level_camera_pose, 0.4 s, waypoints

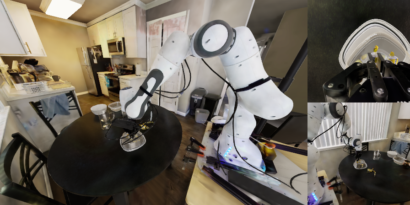R -150 492 516, 1 100 0, -95 1 31, 13. Camera 573, 0 41 91, 100 -1 0
R462623379501600500405501531013

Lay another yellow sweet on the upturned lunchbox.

R461624379500600500405500531000
